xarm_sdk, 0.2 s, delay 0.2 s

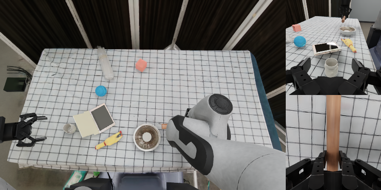R 363 -214 89, 0 3 -100, -100 -6 0, 25. L 309 439 120, 23 -92 -32, -97 -24 -1, 85. Camera 204 -8 830, 38 2 -92, 6 -100 1
right.set_servo_cartesian([363.1, -213.6, 89.0, -179.9, 1.7, -86.5])
right.set_gripper_position(249)
left.set_servo_cartesian([308.5, 439.4, 120.2, -178.4, -71.3, -77.4])
left.set_gripper_position(849)

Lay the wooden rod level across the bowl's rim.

right.set_servo_cartesian([336.4, -139.4, 102.9, -179.7, -0.1, -79.7])
right.set_gripper_position(0)
left.set_servo_cartesian([308.5, 439.3, 120.0, -178.3, -71.3, -77.5])
left.set_gripper_position(846)
